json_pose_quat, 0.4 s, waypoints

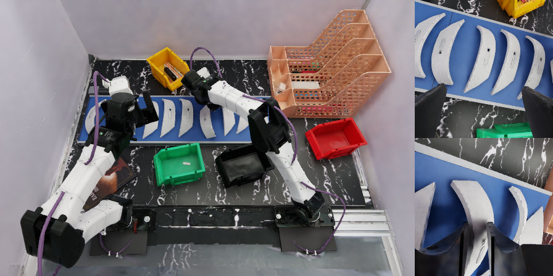R 446 -47 70, 59 -34 -73, 27 -77 58, 18. L 306 249 210, 87 7 -49, 18 -97 18, 89. Camera -203 36 946, 49 -2 -87, -2 -100 1
{"right": {"position": [0.446, -0.047, 0.070], "rotation": [0.255, 0.902, 0.223, 0.266], "gripper": 0.018}, "left": {"position": [0.306, 0.249, 0.210], "rotation": [0.032, 0.855, 0.123, 0.504], "gripper": 0.089}}

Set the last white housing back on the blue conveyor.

{"right": {"position": [0.435, -0.048, 0.118], "rotation": [0.239, 0.909, 0.214, 0.267], "gripper": 0.035}}
